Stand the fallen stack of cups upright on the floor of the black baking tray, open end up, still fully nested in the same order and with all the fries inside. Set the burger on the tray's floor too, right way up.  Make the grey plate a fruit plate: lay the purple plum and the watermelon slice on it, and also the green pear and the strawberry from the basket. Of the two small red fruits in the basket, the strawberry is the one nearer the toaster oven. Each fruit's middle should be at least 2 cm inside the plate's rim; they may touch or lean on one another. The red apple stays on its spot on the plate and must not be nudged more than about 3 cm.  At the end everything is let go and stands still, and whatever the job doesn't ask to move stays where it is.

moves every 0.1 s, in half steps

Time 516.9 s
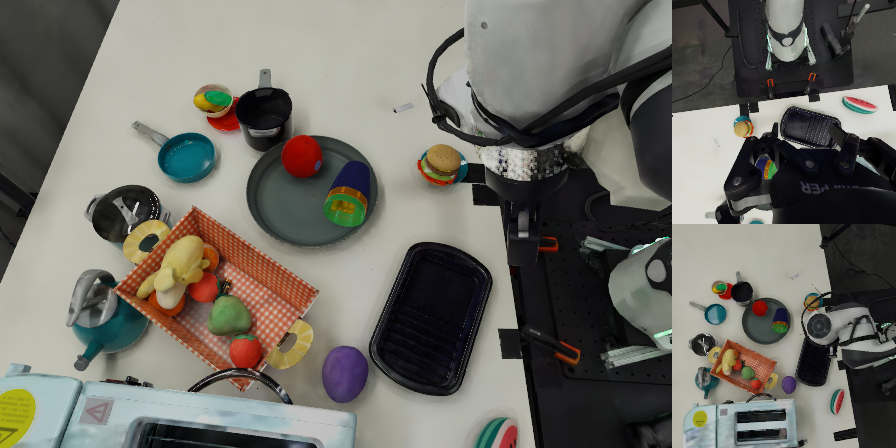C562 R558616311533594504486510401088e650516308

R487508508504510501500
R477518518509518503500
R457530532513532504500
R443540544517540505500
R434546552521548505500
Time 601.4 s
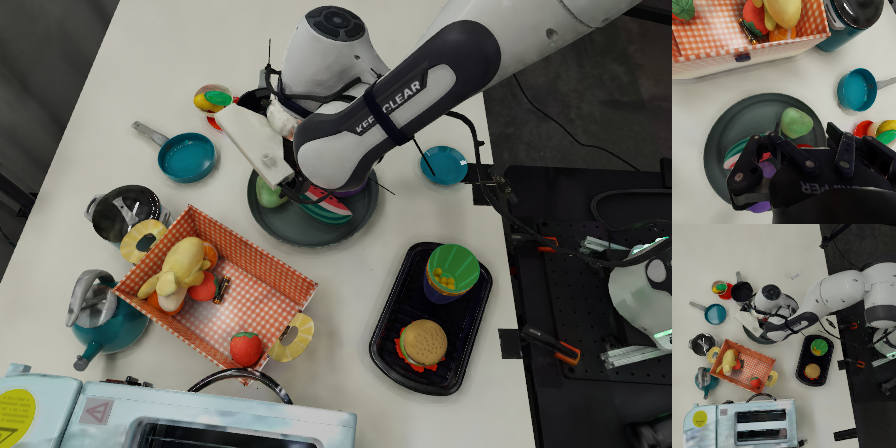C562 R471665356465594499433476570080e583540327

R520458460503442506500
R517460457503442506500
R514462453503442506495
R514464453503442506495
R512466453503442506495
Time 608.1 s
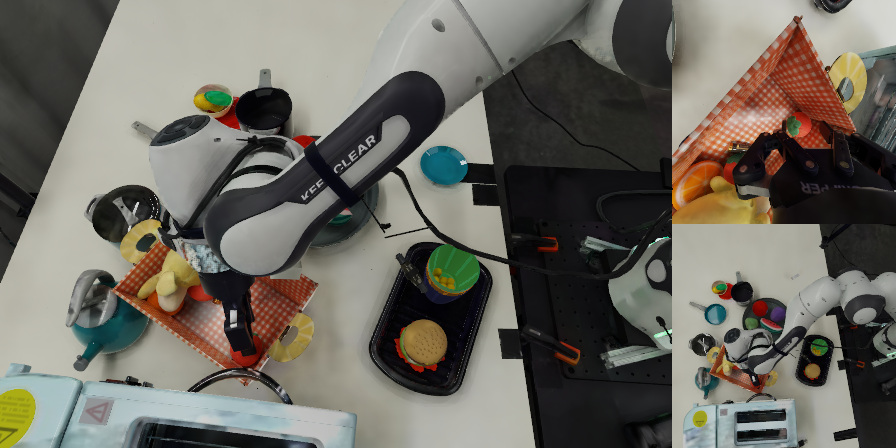C562 R469671287510590457521456413061e569561335

R486534490503500506500
R487532492503502506500
R487530492503502506500
R487530494
R488530492
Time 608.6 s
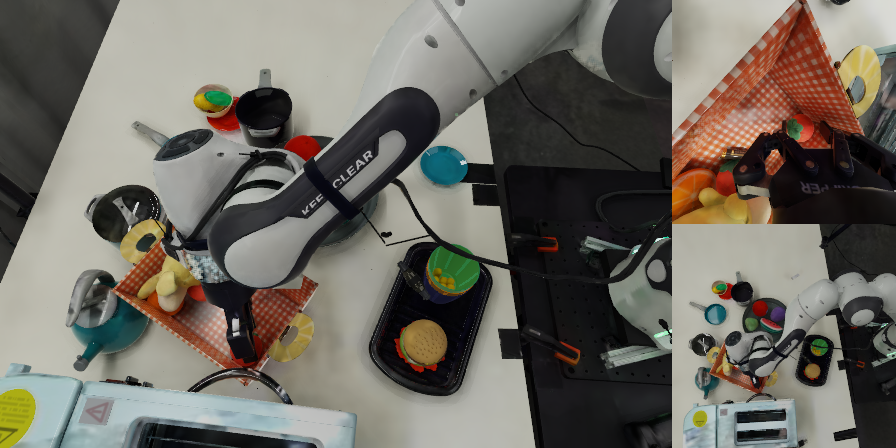C562 R469675285510590457521456413061e568563334

R488530492
R489524494
R488520498
R488514500
R488514502
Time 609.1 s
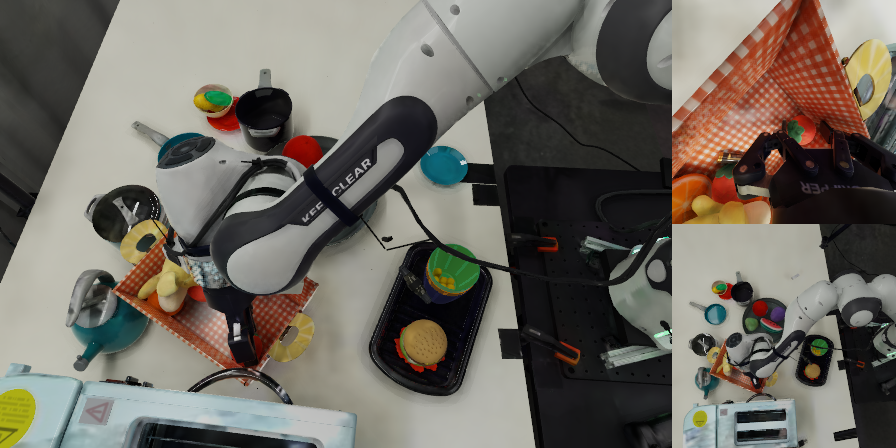C562 R469677284509590457521456413061e567564334

R488512500
R488512500
R490512500
R494508499
R496504501
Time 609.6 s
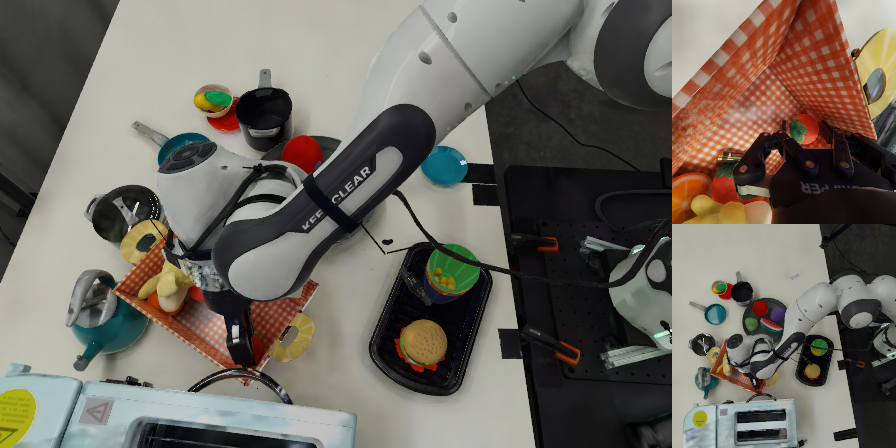C562 R468679284507591458522458412061e567564333

hold
hold
hold
hold
R500502500500500498460
R500502500500500498460
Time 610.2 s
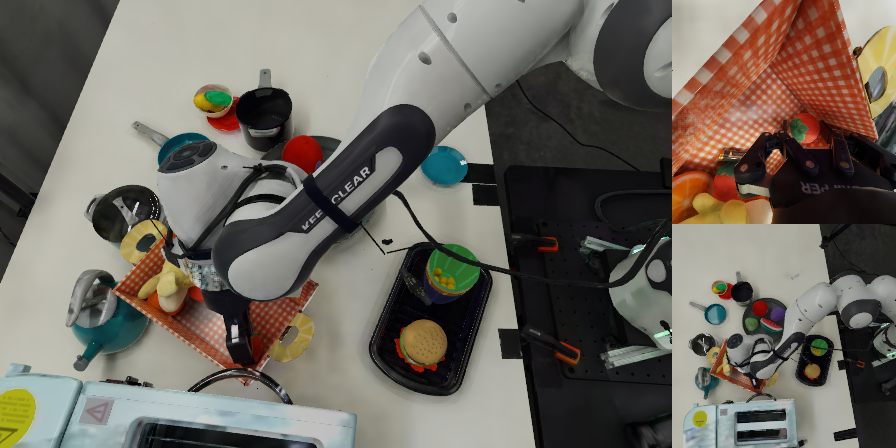C562 R467679285507591459522458412053e567564333

R502502500500500498460
R503500495498500498460
R503498495498500498461
R503498495498500498461
R503498495498500498461
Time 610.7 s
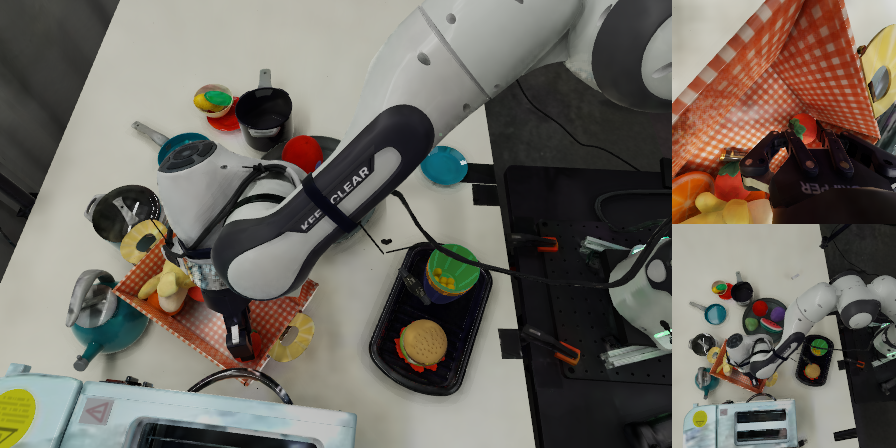C562 R467679285507591459521458412039e567564333

R503498495
R503498495
R503498495
R503498495
R503498495
R504498497
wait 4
R499482508
R497464517500498500490
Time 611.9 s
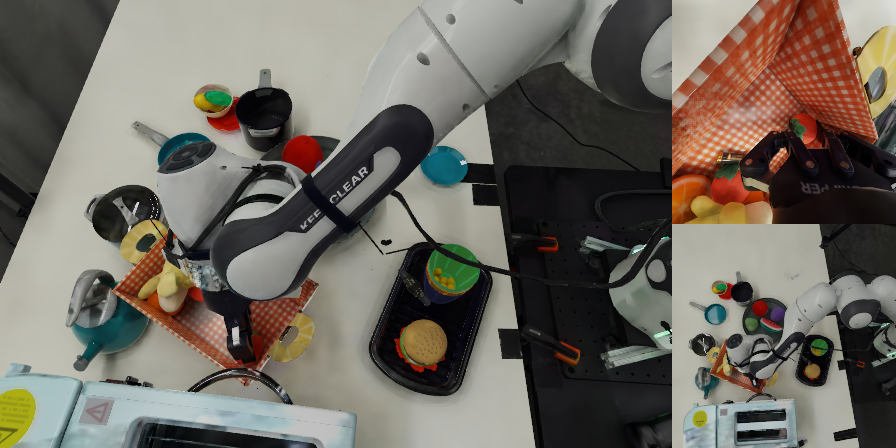C562 R468679284508590458521457412039e567564333

R497426533500486502490
R497392545500474502490
R505368566503462504490
R512358581505454503490
R525370601505450505490
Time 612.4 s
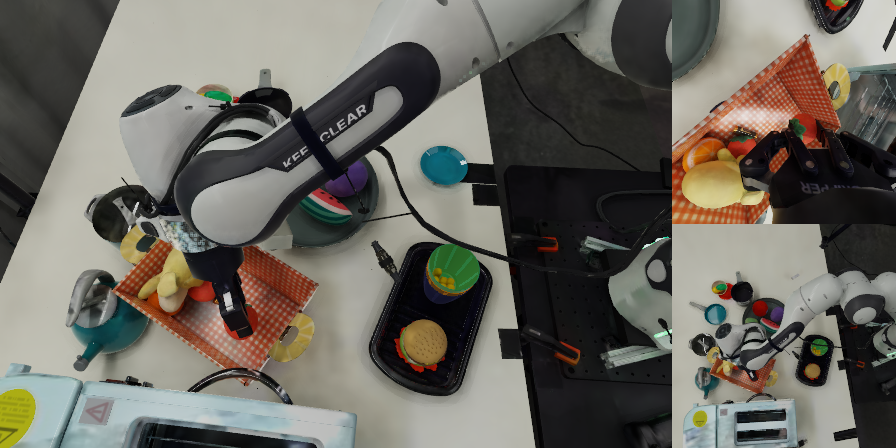C562 R468661292516589457536454419039e570561335

R533386614507448505490
R540420615507452505490
R543446608507458505490
R543462600507462505490
R545478598507464505490
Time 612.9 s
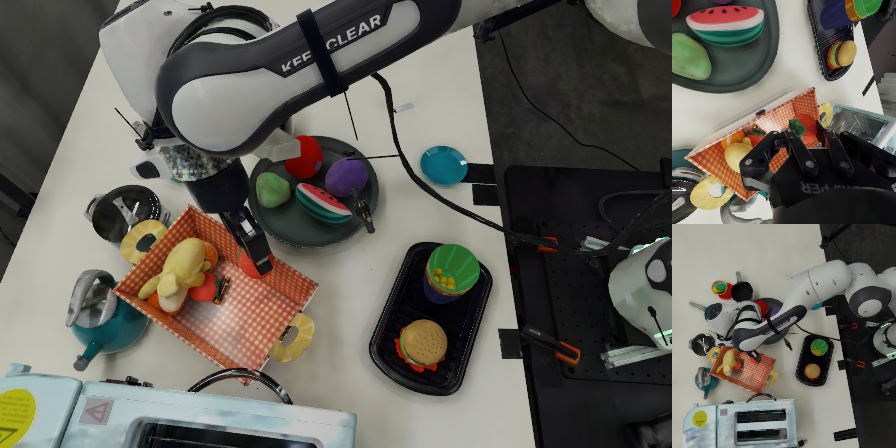C562 R475648310526589462556454431039e574557339

R547486598507466505490
R549490597507466505490
R539492573507474505490
R540504568507472503490
R545516572509468503490
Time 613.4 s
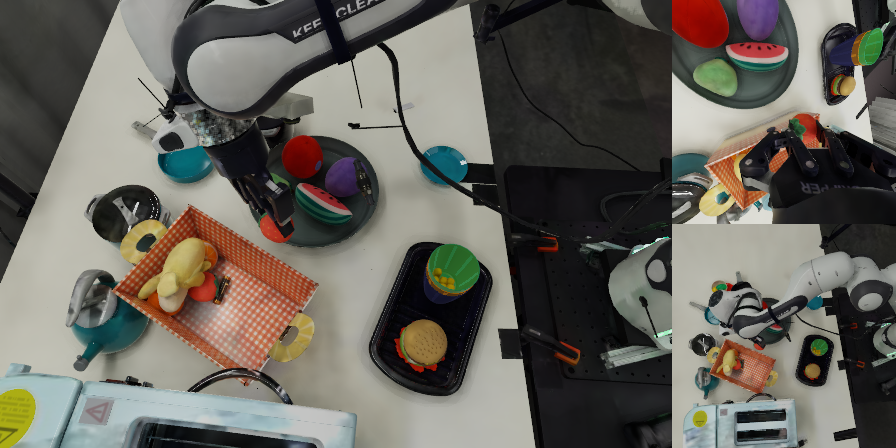C562 R482648324531589466567454442039e576556343

R547526575509464503490
R545544574509462505490
R540562570507460505490e505496503
R533568561507462503490
R522580549507462505490
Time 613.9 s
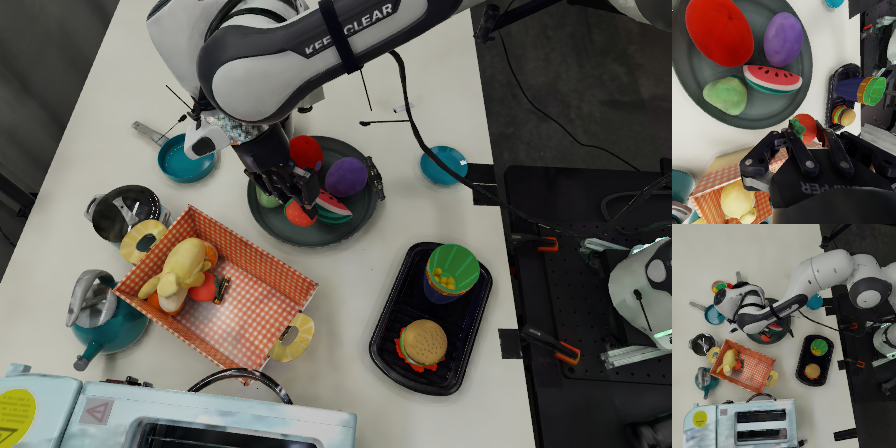C562 R490657335538589474578454457039e577557346

R508584537507464507490
R501580528507468507490
R496568523507474507490
R493556521507478507490
R489544520508482509490
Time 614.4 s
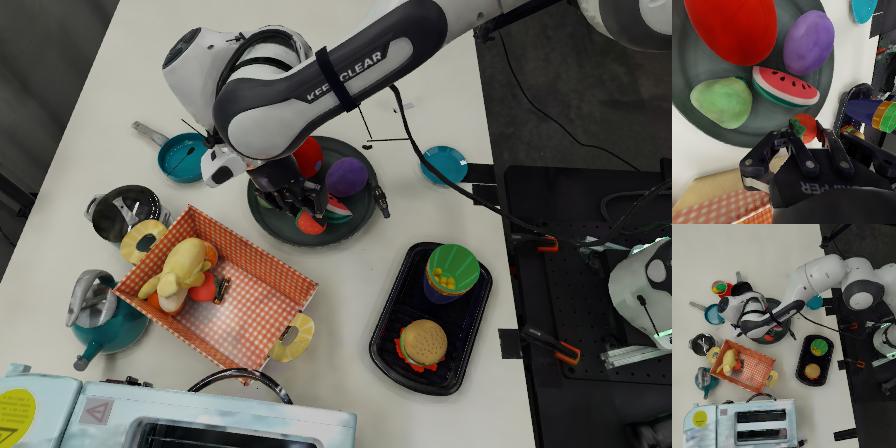C562 R492669337542588479583453469039e574562347

R487536520508484509490
R487530518508486509490
R487526518508488509490
R487524518508490509490
R487524516507492507490
